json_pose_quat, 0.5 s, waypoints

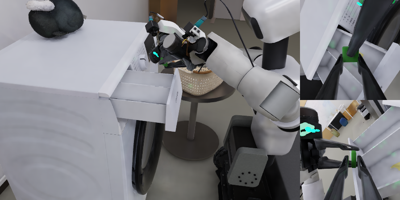R 352 89 882, 15 98 -13, 70 -20 -68, 15. L 343 108 878, 72 -46 -52, -69 -41 -59, 22. Camera 324 762 1190, 8 -83 -56, -100 -10 0
{"right": {"position": [0.352, 0.089, 0.882], "rotation": [0.585, -0.711, -0.241, -0.307], "gripper": 0.015}, "left": {"position": [0.343, 0.108, 0.878], "rotation": [0.047, -0.686, 0.540, -0.486], "gripper": 0.022}}

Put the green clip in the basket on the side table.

{"right": {"position": [0.351, 0.089, 0.884], "rotation": [0.586, -0.710, -0.242, -0.309], "gripper": 0.000}, "left": {"position": [0.343, 0.109, 0.879], "rotation": [0.047, -0.686, 0.539, -0.486], "gripper": 0.016}}
